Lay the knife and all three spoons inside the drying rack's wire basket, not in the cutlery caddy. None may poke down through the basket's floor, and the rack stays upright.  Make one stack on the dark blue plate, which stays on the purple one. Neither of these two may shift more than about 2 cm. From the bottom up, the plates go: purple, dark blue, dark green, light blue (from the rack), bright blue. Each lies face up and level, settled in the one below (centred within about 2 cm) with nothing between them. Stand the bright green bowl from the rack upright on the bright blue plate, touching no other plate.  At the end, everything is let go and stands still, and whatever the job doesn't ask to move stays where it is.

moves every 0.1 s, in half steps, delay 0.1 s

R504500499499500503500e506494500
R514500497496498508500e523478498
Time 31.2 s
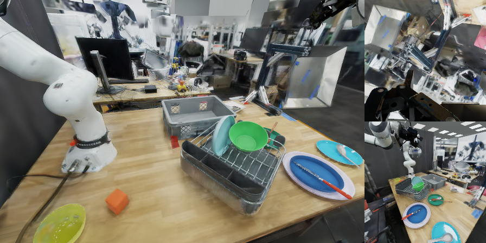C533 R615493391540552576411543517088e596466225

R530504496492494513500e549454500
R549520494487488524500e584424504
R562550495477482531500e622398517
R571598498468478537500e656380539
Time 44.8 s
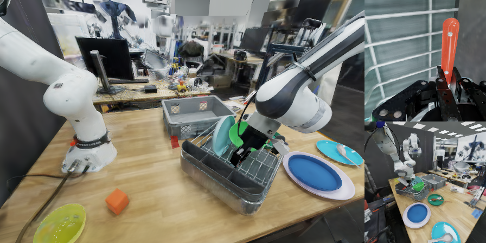C533 R545610342458587475439453437014e629466306

R501530502503494501490
R500530500503492501490
R501524502503492501490
R501518502504494499490
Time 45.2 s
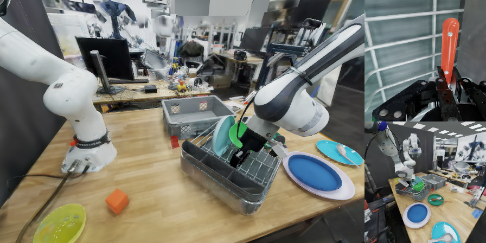C533 R545613342458587475439453437014e628468308

R501514504504494499490
R503512503504494499490
R503510501504494499490
R504510501504494499490
R504510501504494499490
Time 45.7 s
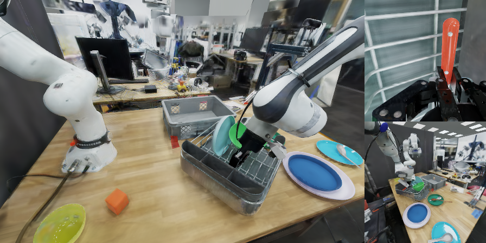C533 R544614342458587475439452437014e628469309

R503508501502496499514
R501504502502498499511
R501502502500500500512
hold
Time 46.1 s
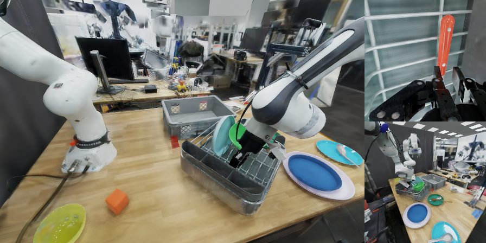C533 R545615342459588476440454434023e627469309

hold
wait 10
R499474498
R499448498
R501404497
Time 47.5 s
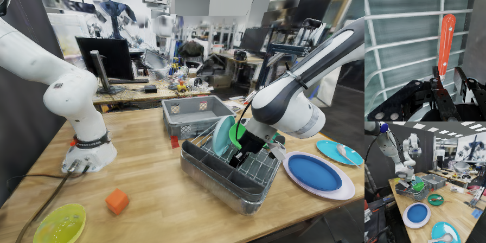C533 R545615343459588476440454434025e627468308

R502364495
R506334492499504498500
R514322485498510494500
R531342487498522488500
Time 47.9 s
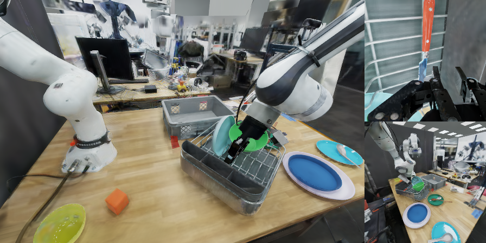C533 R542599345457587476441453434025e629461301

R546368492497530484500
R569416510496536482500
R586454529496540482500
R592480538496538482500
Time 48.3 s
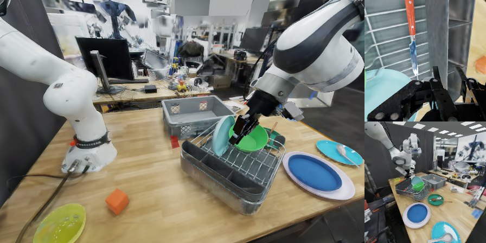C533 R545579348457589483431456442025e633450288

R594494545496536482500
R591498549496534482500
R587498548498532482500
R584496551498532482500
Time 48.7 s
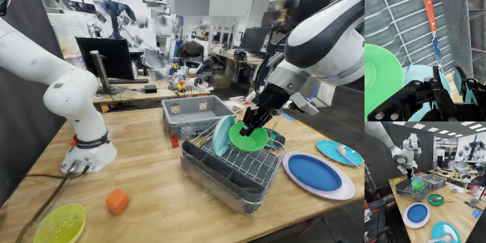C533 R557578357460591489420459456025e635448285

R582496554498534484500
R579494555498534484500
R578494560501534485500
R577492562501534485500
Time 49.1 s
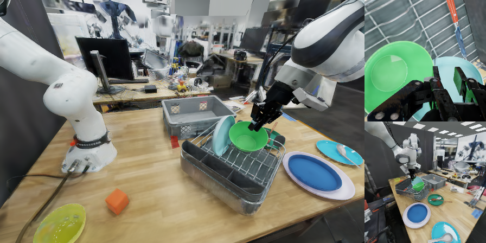C533 R567579365464593493412464468025e637448286

R574494561499532485500
R575496563499534485500
R574500565499534485500
R571504564499534485500
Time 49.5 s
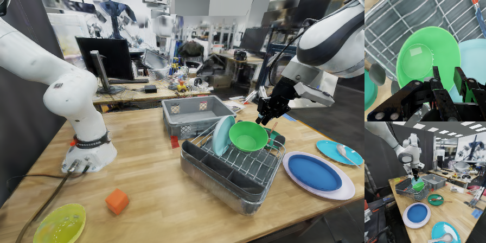C533 R579578375469595499406470484025e638448287

R569514565499534485500
R567522565497534486500
R566526566497534486500
R564532569499534485500
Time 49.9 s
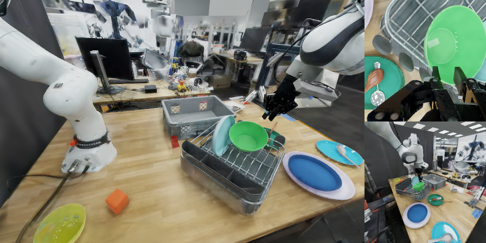C533 R590578385475597504403475500025e639450290

R562538569499536485500
R559540566499534485500
R557546565499534485500
R555550566501536485500
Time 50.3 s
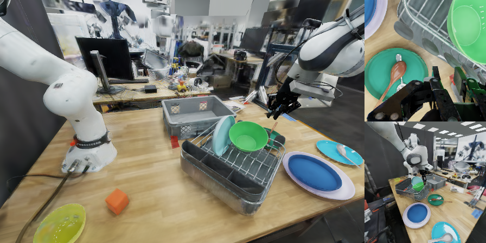C533 R601583394482598506403481516025e639453295

R552552564502534487500
R552556564502534487500
R552560564500534487500
R552560564499534485500
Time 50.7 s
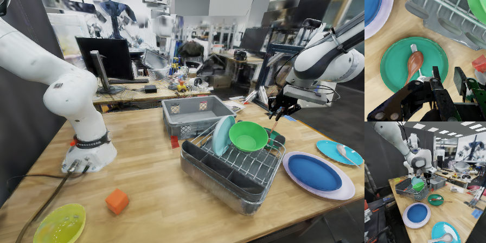C533 R609589401487599509406485530025e638458301

R553560566501534485500
R553562566501534485500
R552560564501532485500
R552560564501532485500
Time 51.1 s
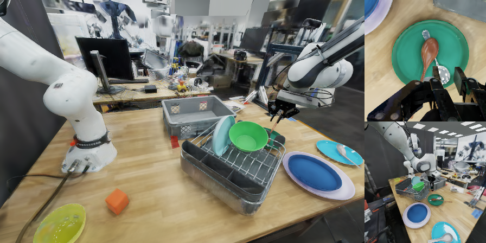C533 R617597409494599509411490545025e636465308

R550556559502530487500
R544550552500528487500
R537542546500524489500
R526530533499518490500
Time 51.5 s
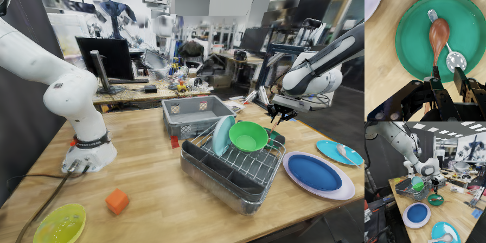C533 R625606417501599511419494558025e634473314

R522524526499516490500
R520520521497514491500
R519516517497514492500
R518516515497512492500
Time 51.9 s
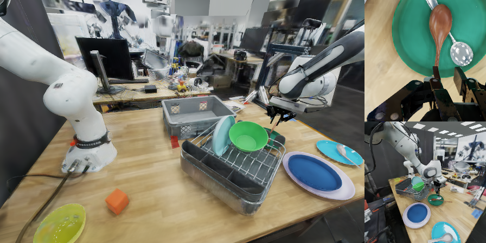C533 R628609422504599511422496563025e633478317

R519516512497512492500
R519516510497512492500
R519514510497512492500
R515512507497510492500
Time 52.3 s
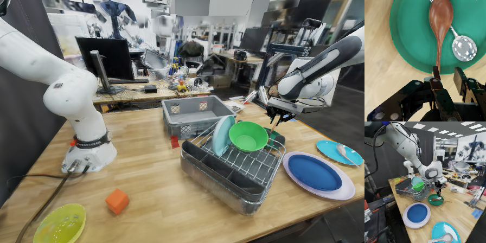C533 R630611424505599511425496566025e633481319

R512508504495508493500
R509506501495506493500
R508504499496506495500
R508504497498506494500
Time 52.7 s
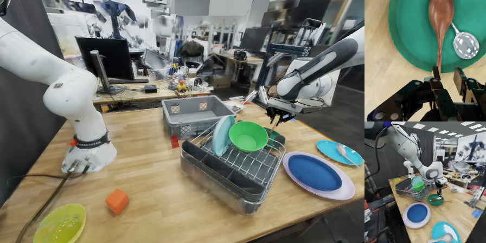C533 R631612425506599511426497567025e632482320

R508502497498504494500
R506502498498504494500
hold
hold
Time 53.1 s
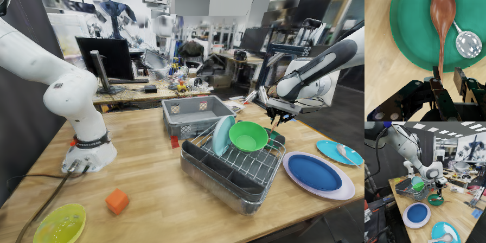C533 R632612425508599510427499568025e632483320

hold
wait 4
R497520497498498501500
R494538496498496501500
R494556496
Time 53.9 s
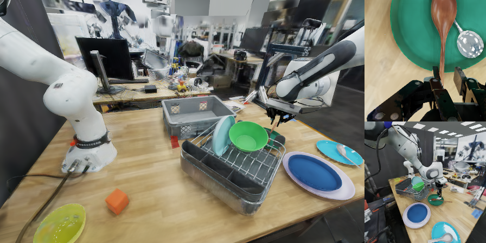C533 R632613424509599509428500569025e631484320

R491560499501494502500
R491554503503494503500
R489544506503494503500
R488536508503494503500
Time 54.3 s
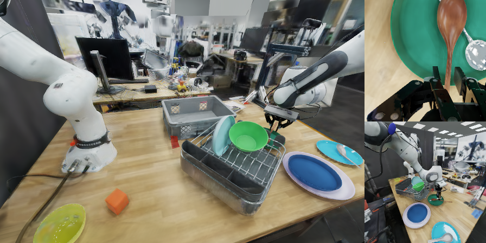C533 R632621423510599508427502568025e631488322

R489528510504496505500
R489524512506496504500
R491522510506496504500
R493522509504496505500
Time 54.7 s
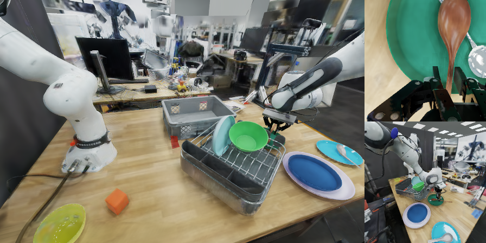C533 R632626423511599508426503568025e630491323

R492522507504496505500
R491518510504496505500
R491512510504498505500
R491508510504498505500
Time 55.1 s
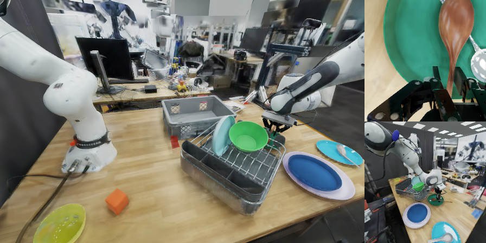C533 R632628423511599508426503567025e630493324

R490504508504498505500
R492502507504498505500
R492502507504498505500
R492502507504498505500
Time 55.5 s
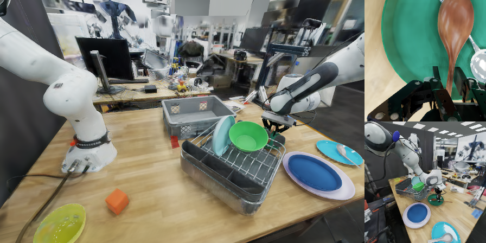C533 R632629423511599508426503567025e630494324

R493504505504498505475
R496504501502498506475
R500502500501498504478
R501500497499498503488
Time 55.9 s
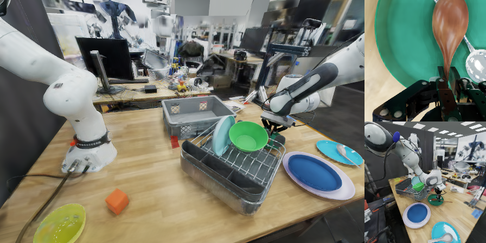C533 R631629424510599510426501567012e630494324

R501500496499498503491
R501500496498500501491
R501500496498500501491
R501500496
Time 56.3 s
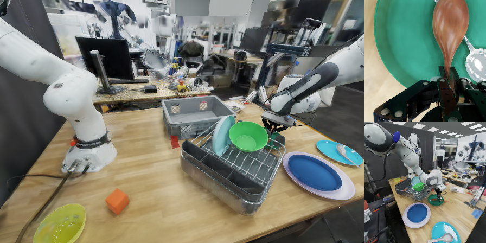C533 R631629424509599510425500567010e631494324

R501500496
R501500496
R501500496
R501500496
R501500496
R501500496
R501500496
R501500496
R501500496
R501500496
R501500496
